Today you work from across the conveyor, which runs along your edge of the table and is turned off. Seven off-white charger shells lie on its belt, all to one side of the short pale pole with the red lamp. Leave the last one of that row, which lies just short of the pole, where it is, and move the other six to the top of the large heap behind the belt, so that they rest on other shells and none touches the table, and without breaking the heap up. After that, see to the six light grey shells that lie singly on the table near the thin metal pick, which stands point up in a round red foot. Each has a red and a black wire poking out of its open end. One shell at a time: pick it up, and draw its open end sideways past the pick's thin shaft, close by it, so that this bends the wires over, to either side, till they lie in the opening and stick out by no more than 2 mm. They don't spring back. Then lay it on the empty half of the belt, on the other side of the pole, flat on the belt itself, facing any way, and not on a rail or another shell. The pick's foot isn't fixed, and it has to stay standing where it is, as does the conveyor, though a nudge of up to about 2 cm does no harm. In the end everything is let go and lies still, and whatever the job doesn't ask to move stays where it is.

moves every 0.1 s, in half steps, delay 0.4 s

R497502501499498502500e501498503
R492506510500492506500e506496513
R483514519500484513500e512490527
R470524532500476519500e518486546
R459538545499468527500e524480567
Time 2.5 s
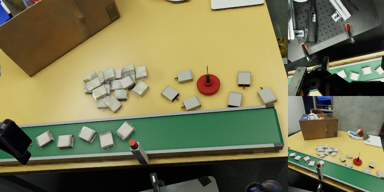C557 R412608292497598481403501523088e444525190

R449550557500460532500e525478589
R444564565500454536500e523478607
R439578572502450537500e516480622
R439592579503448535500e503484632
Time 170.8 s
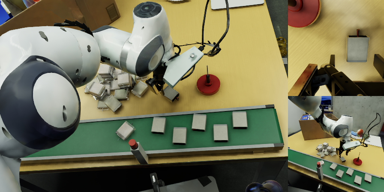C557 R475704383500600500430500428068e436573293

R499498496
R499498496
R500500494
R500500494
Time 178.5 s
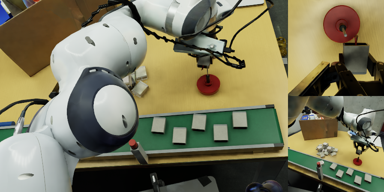C557 R508695398501600500405501531041e453591298

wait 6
R498502489499502502490
R496504480499504502490
R500502475
R504500476
R511496480
R515496486
R518496489
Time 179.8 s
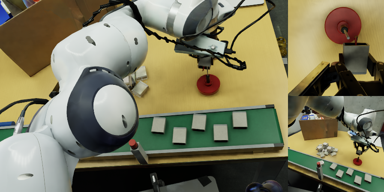C557 R508696396499600499406500533041e453590297

R524496491505496498490
R523496489505496498490
R522496484505496498490
R517496489
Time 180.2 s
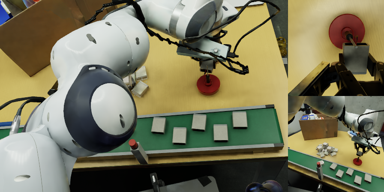C557 R510696393499600498406499535041e453588297

R513496494
R507496498
R506496500
R506498500
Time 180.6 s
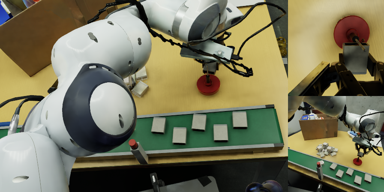C557 R512696391498600499406499535041e453587297

R504498499
R502498501
hold
R497498501
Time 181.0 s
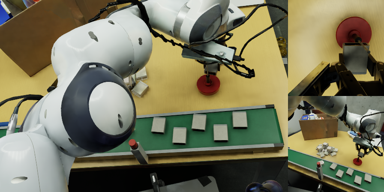C557 R513695391499600499406499534041e453586297

hold
hold
hold
hold
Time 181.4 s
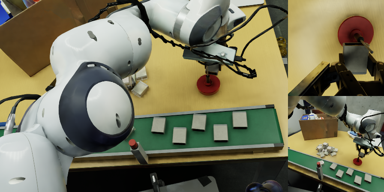C557 R513695391500600500406500533041e452586297

R512500496
R523500493
R536500489
R548500485
R570500475
R587500468
